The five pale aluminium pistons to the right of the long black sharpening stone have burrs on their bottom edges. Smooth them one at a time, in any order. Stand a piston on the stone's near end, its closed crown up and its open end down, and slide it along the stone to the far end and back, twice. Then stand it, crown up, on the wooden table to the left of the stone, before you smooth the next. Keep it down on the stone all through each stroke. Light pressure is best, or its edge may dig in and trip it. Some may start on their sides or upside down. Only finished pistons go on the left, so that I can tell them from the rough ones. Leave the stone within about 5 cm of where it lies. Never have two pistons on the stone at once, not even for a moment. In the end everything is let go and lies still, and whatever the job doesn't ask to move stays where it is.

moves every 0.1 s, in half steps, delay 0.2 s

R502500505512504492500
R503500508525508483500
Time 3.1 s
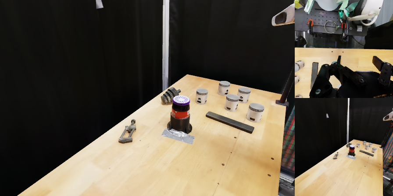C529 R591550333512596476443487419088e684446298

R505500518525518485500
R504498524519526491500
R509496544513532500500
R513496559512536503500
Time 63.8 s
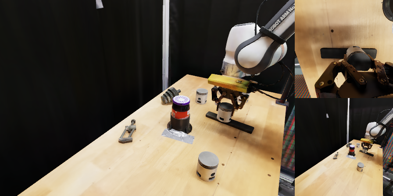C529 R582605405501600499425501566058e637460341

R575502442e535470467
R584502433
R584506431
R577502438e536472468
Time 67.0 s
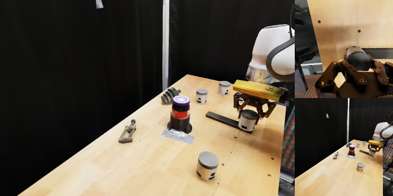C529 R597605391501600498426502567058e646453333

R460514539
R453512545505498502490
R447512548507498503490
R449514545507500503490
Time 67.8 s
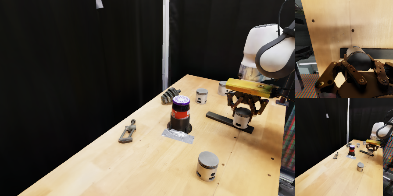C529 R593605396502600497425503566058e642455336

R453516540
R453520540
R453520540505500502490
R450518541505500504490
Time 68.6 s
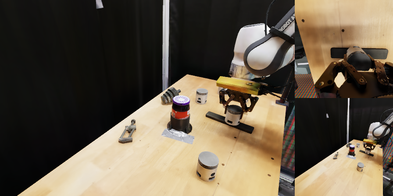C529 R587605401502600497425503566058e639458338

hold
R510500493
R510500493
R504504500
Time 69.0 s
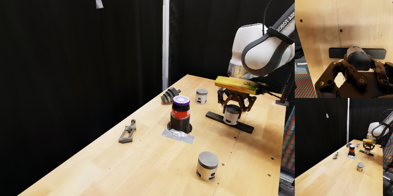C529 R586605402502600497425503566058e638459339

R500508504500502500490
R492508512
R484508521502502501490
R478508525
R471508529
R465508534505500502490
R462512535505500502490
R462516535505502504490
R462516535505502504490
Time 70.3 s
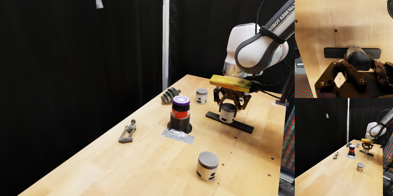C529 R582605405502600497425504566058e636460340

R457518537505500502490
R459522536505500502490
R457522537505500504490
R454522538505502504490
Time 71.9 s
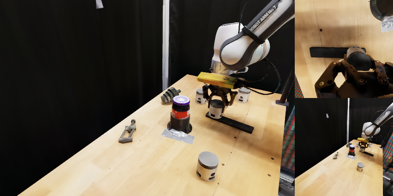C529 R573605413502600497425504566058e630466344

R500500500500500500490
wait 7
R507504494
R515506487503500499490
R526506477
R539506467
R550506459
R558506450
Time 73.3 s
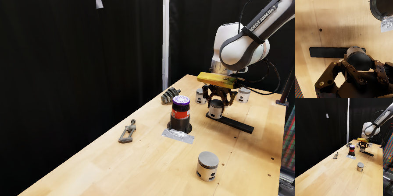C529 R573605413502600497425503566058e631466344

R567510445
R569510441
R569508439
R572510438
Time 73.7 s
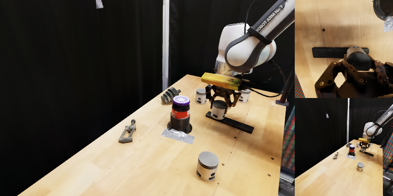C529 R577605411500600499425501566058e633463342

R572508438
R576502436e537466471
R586502427
R586502427496500494490
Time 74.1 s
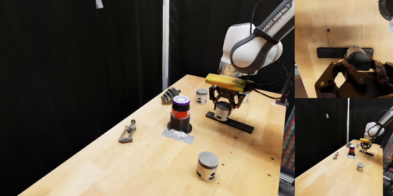C529 R579605408500600499425501566058e634462341

R580506435
R574508444
R571510446
R572514447
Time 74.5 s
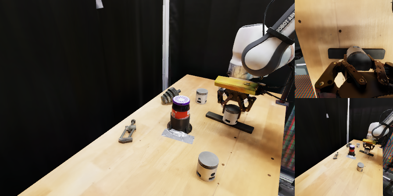C529 R586605401501600498425502566058e638458338

R572516447
R573520445
R569518450
R569512450496498494490e526482481
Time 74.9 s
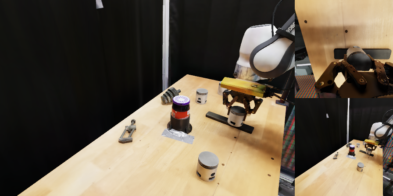C529 R589605398500600499426501567058e640456336

R575516446496498494490e526482481
R579518443496498494490
R576522444496498494490
R565524453496500494490
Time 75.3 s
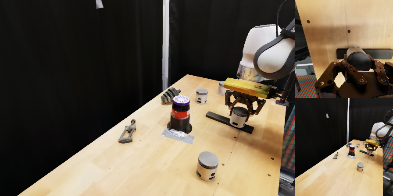C529 R592605396499600499425500566058e642455335

R564528457496500494490
R565528455494500493490
R562528456495500491490
R561526458495500491490
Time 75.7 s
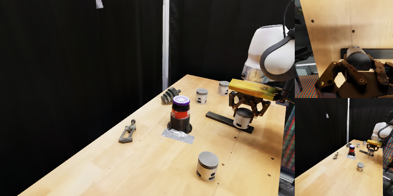C529 R593605394499600500425499566058e643454334

R561524458493500490490
R560522459493500490490
R500500500500500500490
R500500500
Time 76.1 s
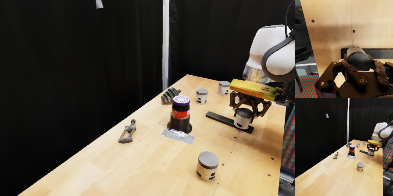C529 R594605394498600501425498566058e644454334

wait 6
R511504494499500497490
R525510489
R532514482497500497490
R539514476
R546516472496500494490
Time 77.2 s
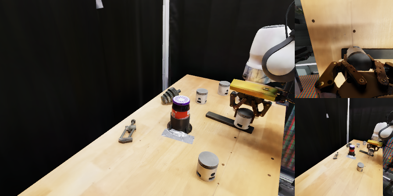C529 R594605394498600501425498566058e644454334

R550514468496500494490
R554514463496500494490
R557514462494500493490
R559512461494500493490
R561512458493500492490
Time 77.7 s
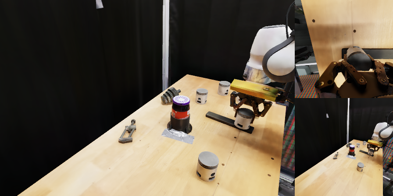C529 R595605393498600501425498566058e644454333

R560508459493500492490
R557508462493500492490e520488489
R557510462493500492490
R552512464493500492490
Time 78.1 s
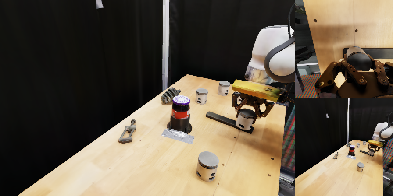C529 R596605393499600501425499566058e644453333

R547510469494500493490
R500500500500500500490
hold
hold
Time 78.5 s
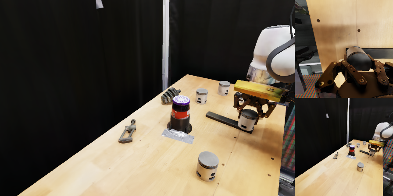C529 R597605392499600500425500566058e645453333

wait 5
R493490497
R485480493498500499490
R465466484
R444452474
R424454465
R413460460
R423470462
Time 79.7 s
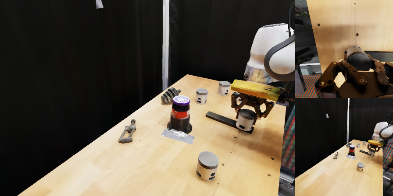C529 R593603390500600499424501565058e644453332

R423478462
R423484467
R416490466
R411494468
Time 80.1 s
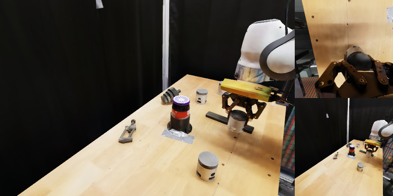C529 R580600383499600498424500565058e643453329

R408498467
R407498468503504497490
R433500483503504497490
R433498483502504496490
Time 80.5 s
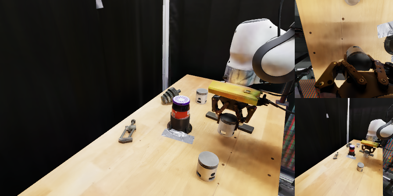C529 R566599375498600498424500565058e638454327

R430498481
R419496476
R408502471
R409506469
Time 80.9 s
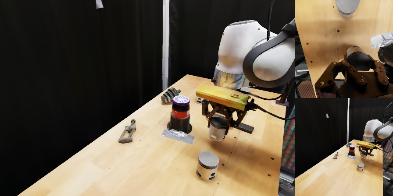C529 R556599371499600498424500565058e633457327

R429510478503504497490
R442520487503504497490
R456526495503504497490
R463528499503504497490
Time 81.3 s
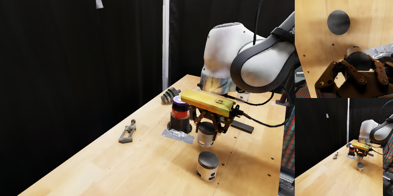C529 R546600365499600498424500565058e628460326

R472520503
R478518505
R482516505
R486516507
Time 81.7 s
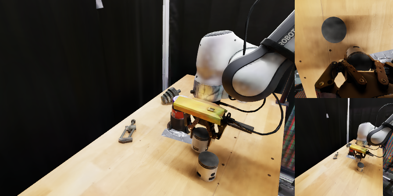C529 R542605364500600498424501565058e623463327

R486516507
R486516507
R486510507505504502490
R486508507505504502490
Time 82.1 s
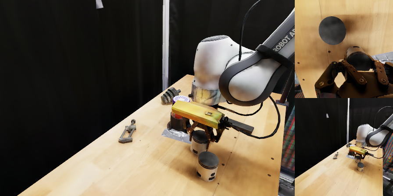C529 R542608363501600498424503565058e621465327

R486506507505504502490
R486504507505502502490
R488508508505502502490
R488508508505502502490
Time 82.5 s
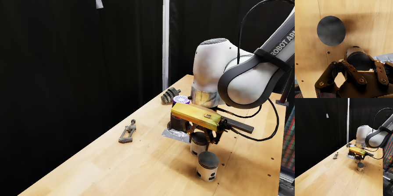C529 R542609363501600498424503565058e620466327

R488508508505504502490
R488508508505504502490
R488508508505504502490
R488508508
R488508508
R490508507
R493508506
R497508503
R499508502
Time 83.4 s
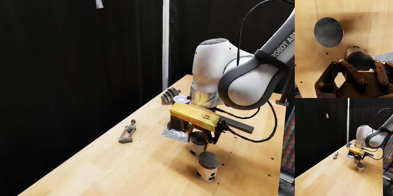C529 R540609364500600500425500566058e620466327

R502508501
R502508501
R502508501
R502508501500498500521
R502508501500498500521
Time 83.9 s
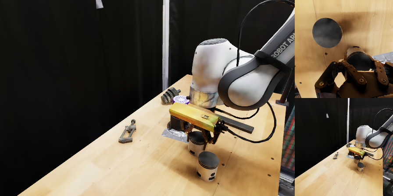C529 R540609364500600500425500567058e620467327

R502508501500498500521
R503506499498500499514
R503494499
R501484498
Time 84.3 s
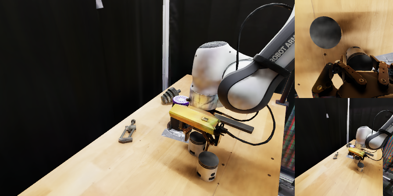C529 R540611365500600501425500566077e619467328

R501482498
R503484497
R509486495
R509488495
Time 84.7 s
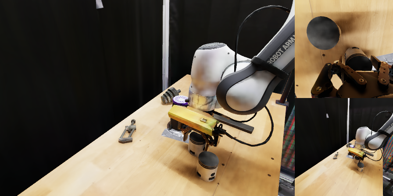C529 R539612365500600501425499566079e618468328

R511492494
R511496496
R509490495498500499509
R509486495498498499509
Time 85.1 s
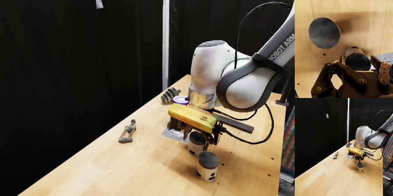C529 R539610365500600500425500566079e619467328

R506462496500498500508
R504442495
R505416498
R508398501
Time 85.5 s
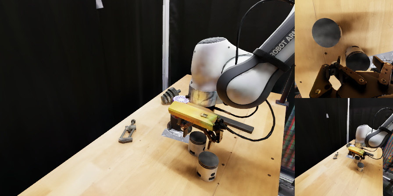C529 R539606365500600500425501567088e622465327

R513386510
R519384522
R526388540
R528396554
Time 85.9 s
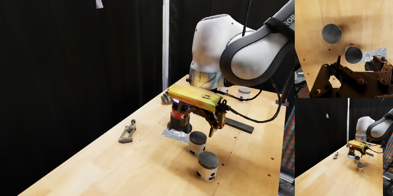C529 R539593365500600498425501567088e628460325

R530418573
R530436584
R520462573
R517482578
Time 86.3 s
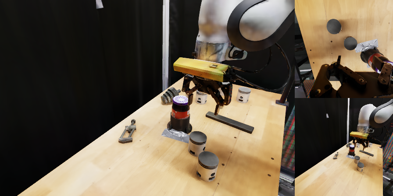C529 R543577371499600498426501567088e636454324

R516496584
R516502586
R516504595
R513508601
